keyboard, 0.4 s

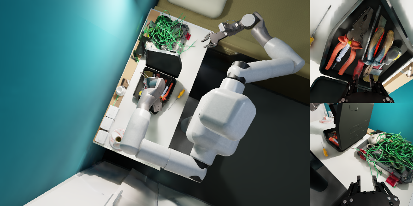R 296 1260 509, -82 50 -29, -33 0 94, 30. L -1 1317 268, -2 98 20, -99 1 -13, 28. Camera 1397, 0 99 12, 100 0 0

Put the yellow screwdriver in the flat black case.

R> x1 L> d27 f1 s12 k8 q25 l3
